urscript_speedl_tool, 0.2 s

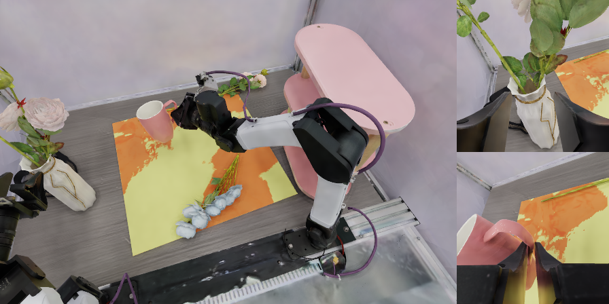R -162 555 531, -66 19 73, 67 60 44, 9. L -433 451 252, -14 -10 98, 97 20 16, 49. Camera 736, 0 82 57, 100 0 0

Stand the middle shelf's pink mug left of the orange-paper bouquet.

speedl(in_tool([-0.112, 0.008, 0.066, 0.15, -0.05, 0.02]), a=5) # right
rq_move(255) # right
speedl(in_tool([0.000, 0.000, 0.000, 0.00, 0.00, 0.00]), a=5) # left
rq_move(108) # left
